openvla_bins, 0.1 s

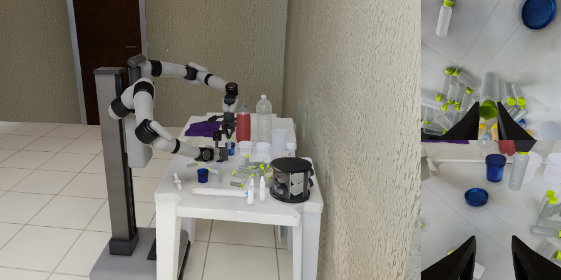R 51 69 1884, 19 2 98, 98 -1 -19, 34. L 98 -19 1954, 2 94 34, 27 -33 91, 16. Camera 832, 0 -94 -34

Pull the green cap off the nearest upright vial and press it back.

131 127 131 133 129 129 104 130 129 129 128 127 128 26
